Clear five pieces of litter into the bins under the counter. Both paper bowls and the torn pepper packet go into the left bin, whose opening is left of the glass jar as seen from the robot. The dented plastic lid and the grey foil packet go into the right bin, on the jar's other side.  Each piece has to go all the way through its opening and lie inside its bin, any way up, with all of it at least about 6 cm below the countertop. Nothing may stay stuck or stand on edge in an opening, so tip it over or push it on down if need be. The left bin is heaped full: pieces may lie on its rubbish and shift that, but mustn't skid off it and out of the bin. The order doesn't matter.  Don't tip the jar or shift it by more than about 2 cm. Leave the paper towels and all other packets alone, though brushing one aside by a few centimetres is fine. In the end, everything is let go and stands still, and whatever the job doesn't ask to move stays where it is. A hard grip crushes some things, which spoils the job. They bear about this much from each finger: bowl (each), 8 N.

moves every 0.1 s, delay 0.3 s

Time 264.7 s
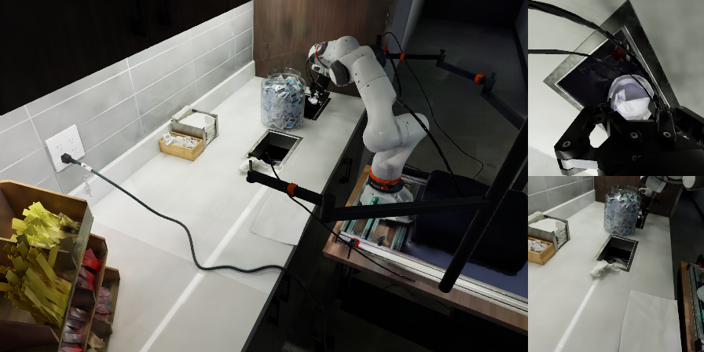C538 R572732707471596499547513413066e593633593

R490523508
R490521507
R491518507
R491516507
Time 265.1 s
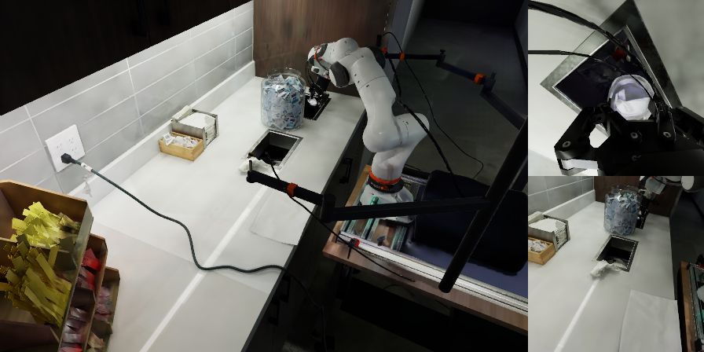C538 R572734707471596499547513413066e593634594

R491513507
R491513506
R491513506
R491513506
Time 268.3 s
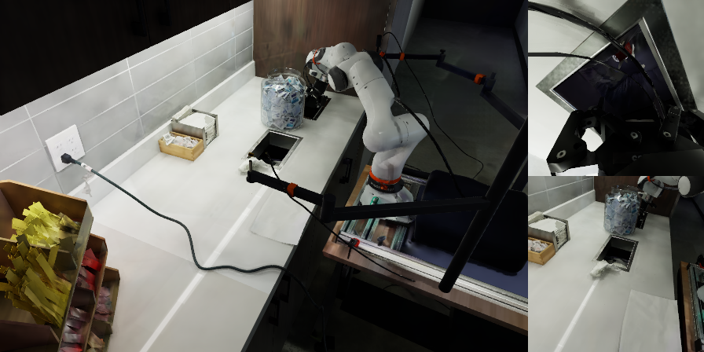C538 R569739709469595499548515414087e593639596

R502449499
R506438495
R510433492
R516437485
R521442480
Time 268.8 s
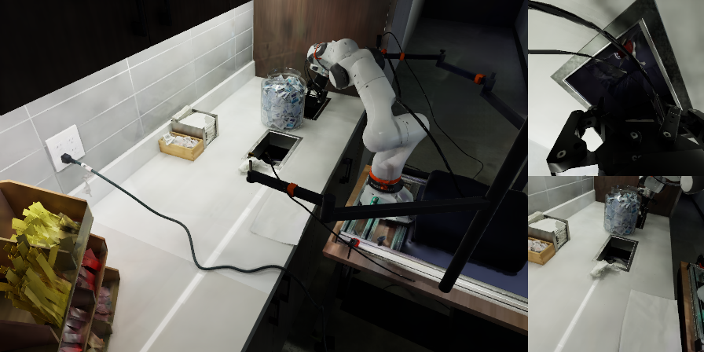C538 R569729710468595500548516414087e593635594

R520456479
R517468480
R511484485
R507496491
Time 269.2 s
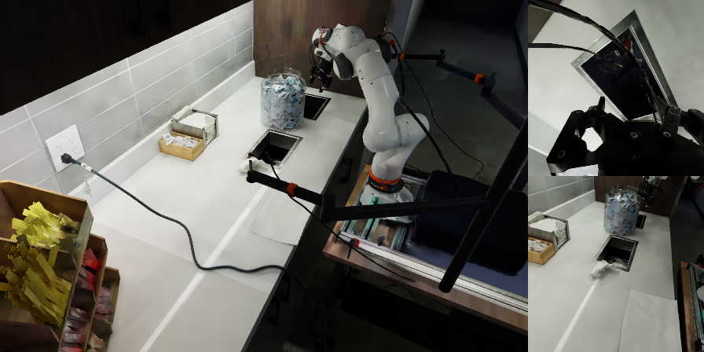C538 R572709707468595500548517414087e596624590

R504503495
R503505498
R503504500
R504502501
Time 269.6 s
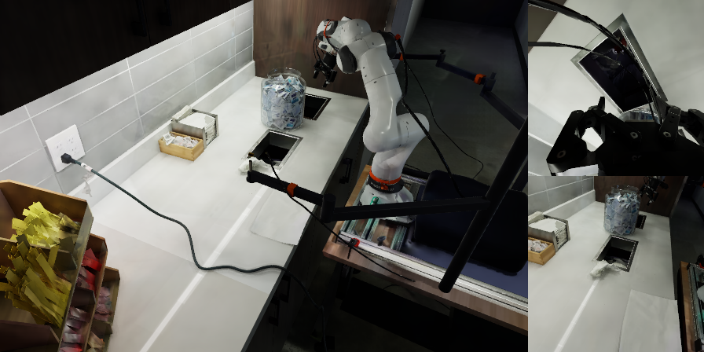C538 R575702703467594499547516413087e597618586

R503501502
R502500503
R501500503
R501500503
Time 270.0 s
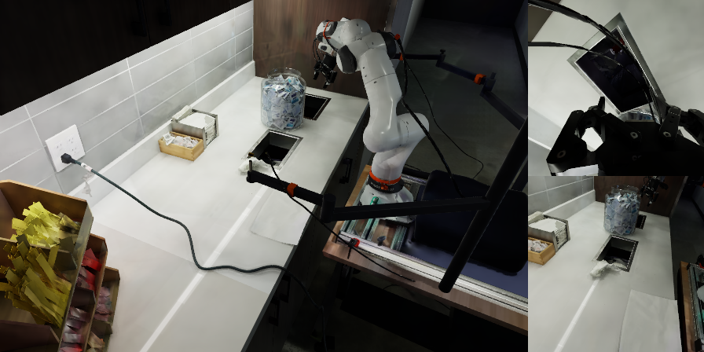C538 R576703702468595498548515414087e597618586

R500500502
hold
hold
hold
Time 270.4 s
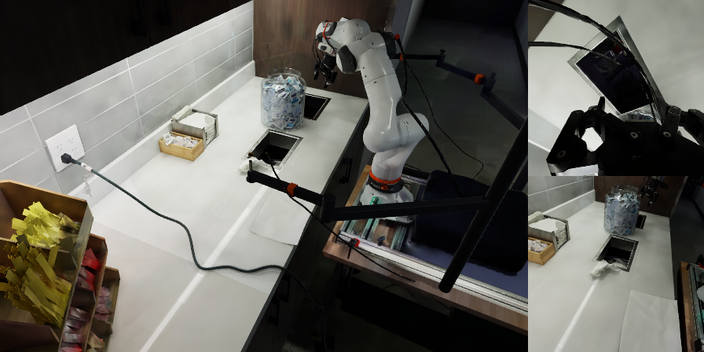C538 R576703703470595499548515414087e596618586

hold
hold
hold
hold
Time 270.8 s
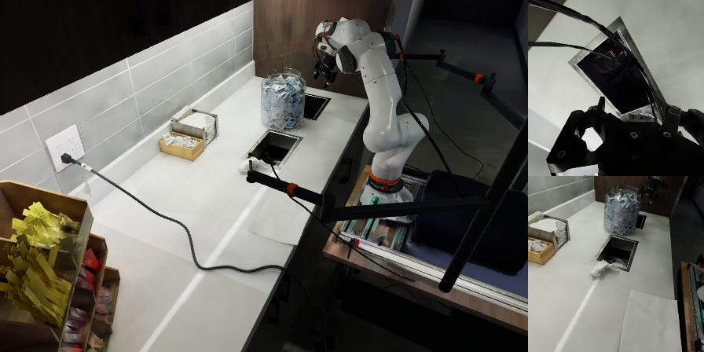C538 R576703703470595499548515414087e596618585

hold
hold
hold
hold
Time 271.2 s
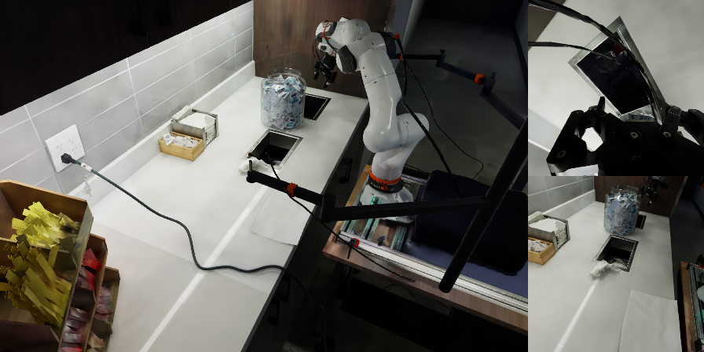C538 R576703703470595499548515414087e596618585

hold
hold
hold
hold
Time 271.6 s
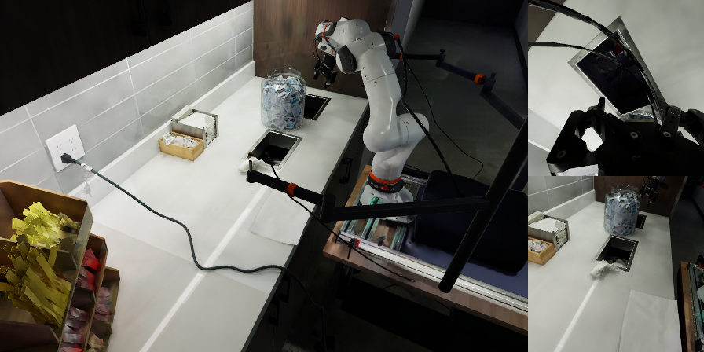C538 R576703703470595499548515414087e596618585

done
